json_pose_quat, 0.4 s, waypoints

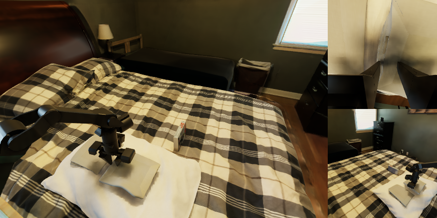R 406 -67 107, -5 1 -100, 24 -97 -2, 26. Camera 101 -466 697, 74 38 -55, 47 -89 1
{"arm": {"position": [0.406, -0.067, 0.107], "rotation": [0.008, -0.993, -0.119, 0.022], "gripper": 0.026}}

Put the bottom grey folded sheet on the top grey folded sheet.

{"arm": {"position": [0.408, -0.068, 0.139], "rotation": [0.008, -0.993, -0.121, 0.019], "gripper": 0.000}}
